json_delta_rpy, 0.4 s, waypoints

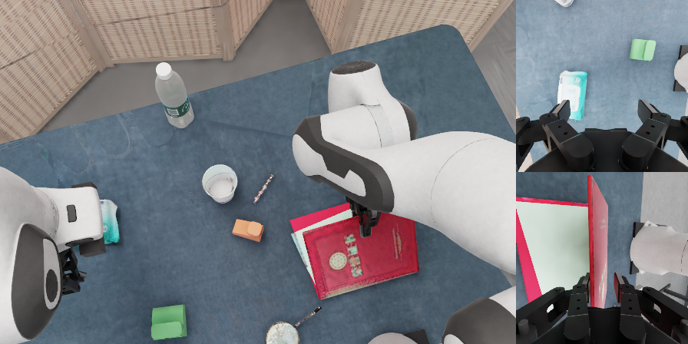R 288 -243 139, -61 -2 -79, -79 -3 61, 29. L 333 247 318, 2 3 -100, -100 1 -2, 85. Camera 154 0 1050, 30 -7 -95, -24 -97 0

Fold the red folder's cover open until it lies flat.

{"right": {"position": {"x": -1.9, "y": 0.2, "z": 1.0}, "rotation": {"roll": -0.2, "pitch": 0.2, "yaw": -0.4}, "grip": 0.00}}
